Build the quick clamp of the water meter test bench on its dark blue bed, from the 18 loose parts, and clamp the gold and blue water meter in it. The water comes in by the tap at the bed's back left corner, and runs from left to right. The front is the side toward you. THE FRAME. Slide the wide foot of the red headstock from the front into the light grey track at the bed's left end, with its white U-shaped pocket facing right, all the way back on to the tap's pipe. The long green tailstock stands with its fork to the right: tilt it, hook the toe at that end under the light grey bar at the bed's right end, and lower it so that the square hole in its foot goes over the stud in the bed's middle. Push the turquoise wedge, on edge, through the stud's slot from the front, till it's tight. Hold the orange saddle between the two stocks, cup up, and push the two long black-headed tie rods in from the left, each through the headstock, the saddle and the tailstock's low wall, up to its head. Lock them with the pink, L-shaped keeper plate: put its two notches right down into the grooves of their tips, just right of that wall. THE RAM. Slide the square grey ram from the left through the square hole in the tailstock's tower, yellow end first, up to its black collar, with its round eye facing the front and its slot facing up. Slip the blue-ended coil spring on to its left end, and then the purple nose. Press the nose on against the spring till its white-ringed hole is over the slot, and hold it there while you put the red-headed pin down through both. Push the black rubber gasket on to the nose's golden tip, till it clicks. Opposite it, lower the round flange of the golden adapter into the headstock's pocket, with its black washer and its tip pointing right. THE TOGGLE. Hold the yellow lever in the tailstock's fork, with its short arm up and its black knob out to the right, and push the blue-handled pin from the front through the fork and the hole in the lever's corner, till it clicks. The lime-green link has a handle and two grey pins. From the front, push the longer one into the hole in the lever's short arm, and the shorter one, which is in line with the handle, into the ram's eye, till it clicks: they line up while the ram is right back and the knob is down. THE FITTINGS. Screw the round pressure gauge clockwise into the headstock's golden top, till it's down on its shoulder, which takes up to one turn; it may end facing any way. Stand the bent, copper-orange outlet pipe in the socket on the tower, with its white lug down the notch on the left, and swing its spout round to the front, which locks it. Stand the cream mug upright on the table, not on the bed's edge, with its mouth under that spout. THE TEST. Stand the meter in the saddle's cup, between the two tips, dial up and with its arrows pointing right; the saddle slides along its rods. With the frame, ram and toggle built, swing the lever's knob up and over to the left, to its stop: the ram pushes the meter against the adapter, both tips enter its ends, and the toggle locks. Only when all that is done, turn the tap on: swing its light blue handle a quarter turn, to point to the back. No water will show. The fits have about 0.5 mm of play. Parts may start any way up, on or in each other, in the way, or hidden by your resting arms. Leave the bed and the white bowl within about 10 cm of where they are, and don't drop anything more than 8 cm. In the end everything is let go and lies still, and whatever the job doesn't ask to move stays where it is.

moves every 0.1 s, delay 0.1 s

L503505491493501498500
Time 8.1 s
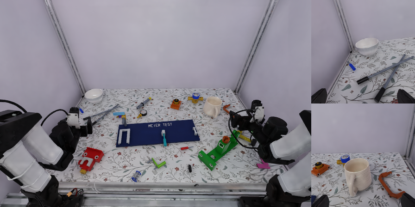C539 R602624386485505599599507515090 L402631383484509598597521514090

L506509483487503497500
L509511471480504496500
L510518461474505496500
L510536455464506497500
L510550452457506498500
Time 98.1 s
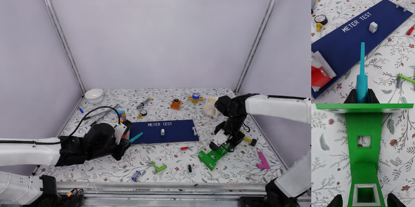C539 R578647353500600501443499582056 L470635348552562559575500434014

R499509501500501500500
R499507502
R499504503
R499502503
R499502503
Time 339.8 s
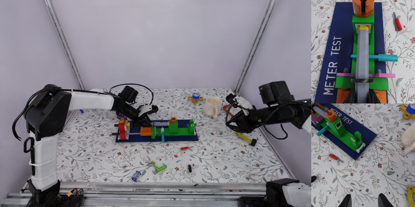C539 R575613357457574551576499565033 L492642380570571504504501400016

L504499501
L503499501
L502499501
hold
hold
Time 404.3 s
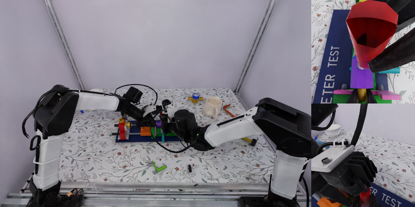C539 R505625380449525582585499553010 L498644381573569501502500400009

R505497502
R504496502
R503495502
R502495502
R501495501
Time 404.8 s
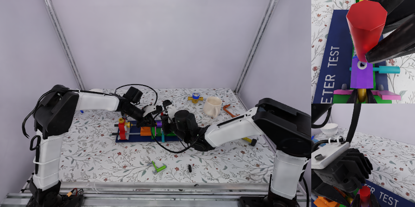C539 R507626381451526583586498551010 L498644381573569501502500400009

R500495500
R499495499
R500496501
R501497502
R501497503
R500498502500500502491
R500498502
R500498502
R500498502
R500498502
R500498502
R500498502
R499498501
R499498500
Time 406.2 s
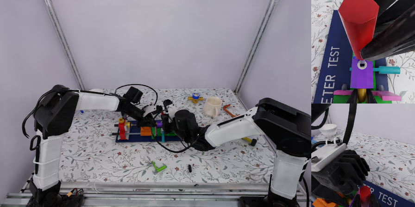C539 R507626381452525584586499550010 L498643381573569502502501400009

R498499499
hold
hold
hold
hold
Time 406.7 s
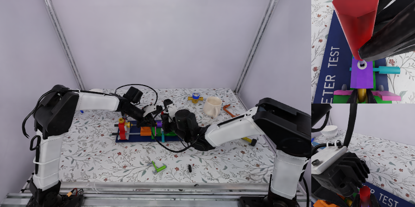C539 R507625381451524584586500551010 L498643381573569502502501400009

R499500499
R499498499
R499500499
R498501498
R498502498
R498503498
R498504499
R499505499
R499507499
R499508499
R499509499
R499510499
R500511498
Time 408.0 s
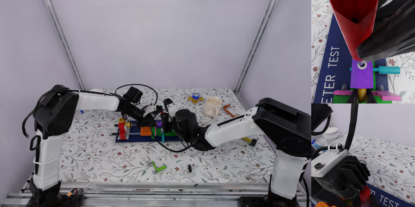C539 R507624381450523584586501551010 L498643381573569502502501400009

R500511499
R501510500
R500508500
R500503500
hold
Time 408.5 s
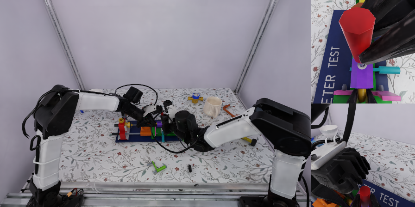C539 R507627381451524584586500551010 L498643381573569502502501400009

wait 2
R500497500
R500495499
R500495499
R500494499
R500494500
R500494500
R500494500
R499493500
R499493500
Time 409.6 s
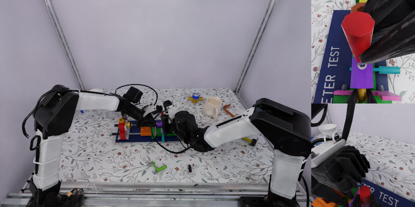C539 R507627381451525584586499550010 L498643381573569502502501400009

R499492500
R499492500
R499492500
R499493500
R499493501
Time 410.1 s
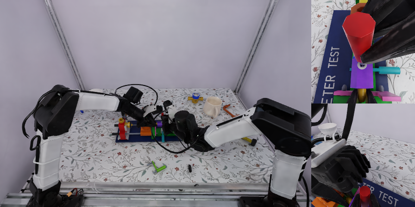C539 R507627381452526584586499550010 L499643381573569502502501400009

R498494501
R498495501
R499495501
R499496500
R500497500
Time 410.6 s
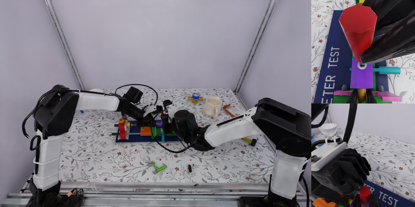C539 R507626381451526584586499550010 L499643381573569502502501400009

R500497500
R500497500
R500498501
hold
hold
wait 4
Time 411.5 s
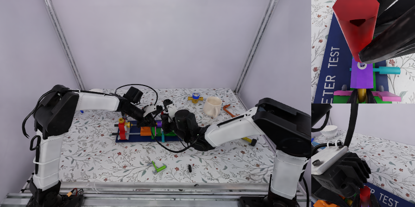C539 R507625381451524584586500550010 L499643381573569502502501400009

hold
R500500500500499500491
R500499500501499501491
R500501500
R500503499
R501506499
R501510498
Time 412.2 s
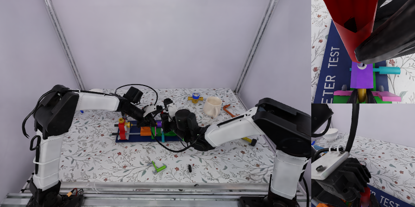C539 R506623382451522584586501550010 L499643381573569502502501400009

R501512498
R502515498498499498491
R502517498498499497491
R502519497497499496491
R502519497497499496491
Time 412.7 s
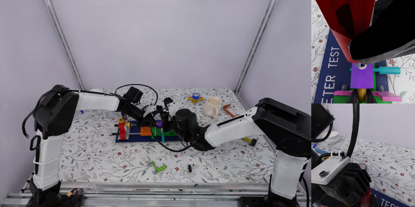C539 R506622382450520584586502551010 L499643381573569502502501400009

R502520497497499496491
R502520497497499496491
R503520498497499496491
R503520497497499496491
R502519497497499496491
R502517498497499496491
R500513499498499497491
R500509500
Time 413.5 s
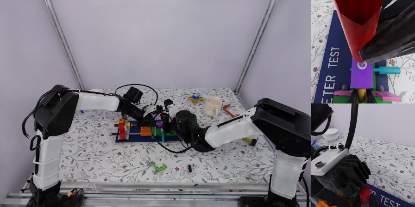C539 R507625381450522584586501551010 L499643381573569502502501400009

R500506500
R501503500
hold
hold
hold
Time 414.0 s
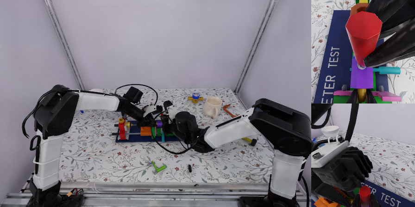C539 R506627381450523583586501552010 L499643381573569502502501400009

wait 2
R501498500
R501496500
R501495500
R501495500
R501494500
R500493500
R500493500
R500492500
R500492500
R499492500
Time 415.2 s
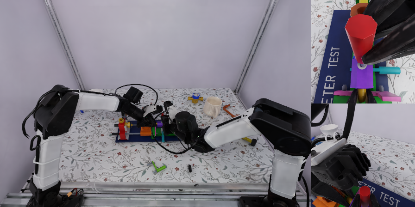C539 R507627381450524583586500551010 L499643381573569502502501400009

R499492500
R499492500
R499493500
R499493500
R498494501
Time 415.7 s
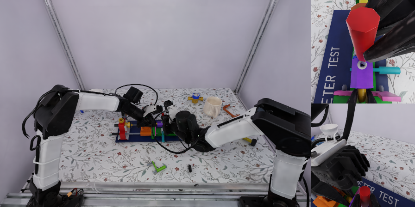C539 R507627381450525583586500551010 L499643381573569502502501400009

R498495501
R498495501
R498495501
R498495501
R498495501
R498496501
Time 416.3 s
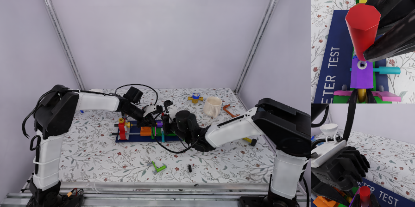C539 R507626381450525583586500551010 L499643381573569502502501400009

R499497501
R499498500
hold
hold
hold
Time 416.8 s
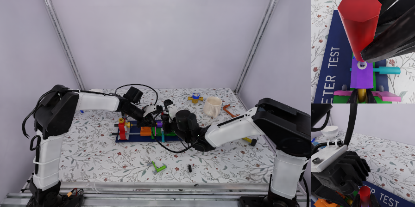C539 R507625381450524583586500551010 L499643381573569502502501400009

hold
R500502500
R500502500
R500502500
R500502500
R500502500
R500500500
R500499500
R500500500
R501501500
R501503500
R501504500
R501505500
R501507500
R501508500
R501509500
R501510500
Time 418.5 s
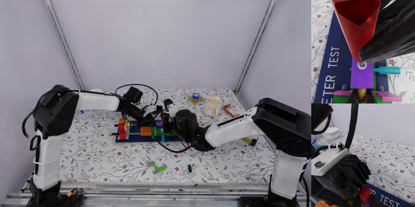C539 R507624381450523584586501551010 L499643381573569502502501400009

R501511499
R501512499
R501512499
R502512499
R502511499
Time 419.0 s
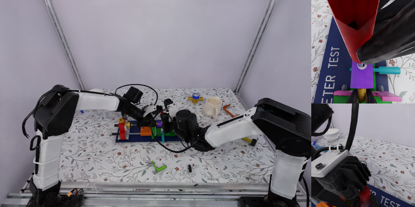C539 R506624381450522584586501551010 L499643381573569502502501400009

R502508499
R502505499
R502504499
R502503499
R501502499
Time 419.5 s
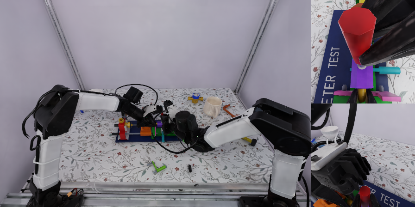C539 R507626381450523583586501551010 L499643381573569502502501400009

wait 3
R500499501
hold
R500499501
R500498502
R500498502
R501498503
R499499501
R498500500
R498501500
R498502499
hold
hold
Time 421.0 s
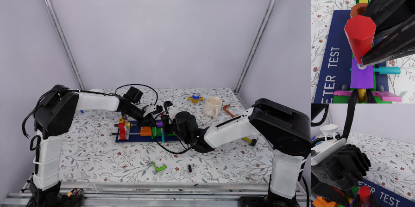C539 R507627381450524583586500551010 L499643381573569502502501400009

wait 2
R501500501
R501501501499500500491
R501503501
R501505500
R500508499
R499511499
R500509499
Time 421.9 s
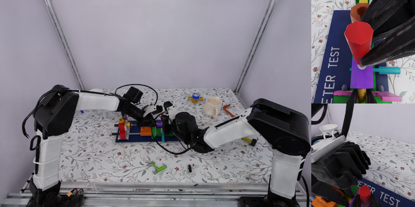C539 R507628381450524583586500551010 L499643381573569502502501400009

R500507499499499499491
R500505499
R500503499
R500503498
R500503498
R500502498
R500502499
R500502499
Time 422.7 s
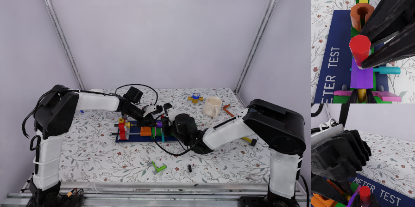C539 R507631381450525583586500551010 L499643381573569502502501400009

R499502498
R499502498
R499502498
R500502499
R500502499
R500502499
R500502499
R501505499
R501507499498499498491
R501509499
R501511499
R501514499
R501517499
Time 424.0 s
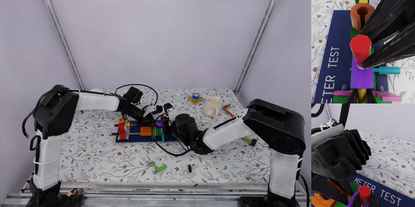C539 R507631381450524583586500552010 L499643381573569502501501400009

R501517499498500498491
R501516499498500497491
R502515499498500497491
R502515499497500497491
R502515498497500496491
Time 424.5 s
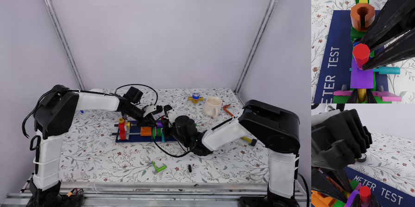C539 R507633381450524583586500552010 L499643381573569502501501400009

R503516498497500496491
R503516498496500495491
R503516498496500495491
R503516498496500495491
R503516498496500495491
R503516498496500495491
R503516498496500495491
R503515498496500496491
